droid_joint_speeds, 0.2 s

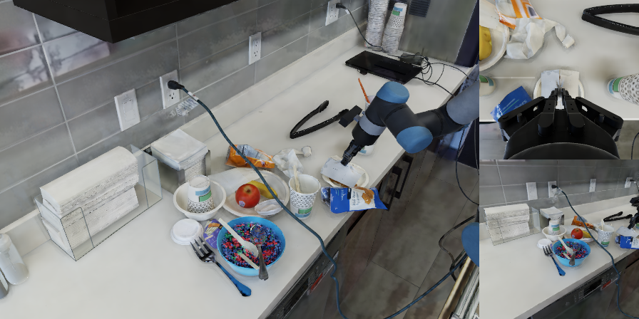R joints -208 -73 130 -164 -82 -27, 523 -82 76, 32 0 -95, 1 -100 1, 9. Camera 129 917 850, 51 -61 -61, -76 -65 1

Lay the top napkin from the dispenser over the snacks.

[0.00, 0.00, 0.00, 0.00, 0.00, 0.00, 1.00]
